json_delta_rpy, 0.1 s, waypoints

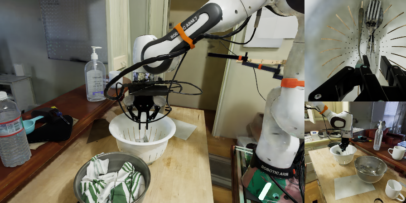R 478 76 147, -8 16 -98, 87 49 0, 26. Camera 221 636 511, 34 -86 -38, -92 -39 5

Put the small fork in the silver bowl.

{"arm": {"position": {"x": -8.1, "y": 16.0, "z": -43.8}, "rotation": {"roll": -0.3, "pitch": -0.1, "yaw": -1.1}}}
